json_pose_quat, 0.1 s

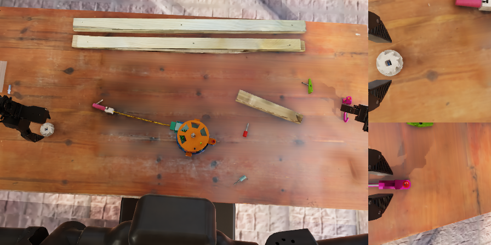R 488 -614 42, 41 -3 -91, -9 -100 -1, 32. L 336 504 48, -1 -8 -100, -99 16 -1, 66. Camera 141 -22 1122, 22 2 -97, 7 -100 0
{"right": {"position": [0.488, -0.614, 0.042], "rotation": [0.007, 0.976, -0.046, 0.213], "gripper": 0.032}, "left": {"position": [0.336, 0.504, 0.048], "rotation": [0.029, 0.648, -0.761, 0.030], "gripper": 0.066}}

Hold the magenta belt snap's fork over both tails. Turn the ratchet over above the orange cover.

{"right": {"position": [0.491, -0.614, 0.029], "rotation": [0.008, 0.976, -0.047, 0.211]}, "left": {"position": [0.334, 0.503, 0.035], "rotation": [0.031, 0.648, -0.761, 0.027], "gripper": 0.067}}
